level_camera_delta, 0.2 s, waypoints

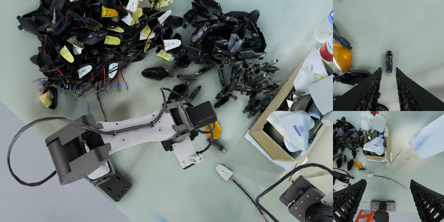R 312 745 -8, 28 89 37, 77 2 -63, 94. L 33 1014 162, 5 100 -3, -89 3 -45, 32. Camera 1052, 0 97 24, 100 0 0

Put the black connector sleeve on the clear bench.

R500500500 L501516501499501500500
